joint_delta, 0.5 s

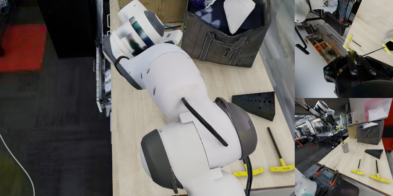R joints 37 16 -27 -97 -21 76 72, 480 -5 386, -46 -55 -70, 71 25 -66, 17. Camera -76 181 1197, 56 -4 -83, -9 -100 -1

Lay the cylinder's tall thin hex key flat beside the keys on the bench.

R511504488498502489481483
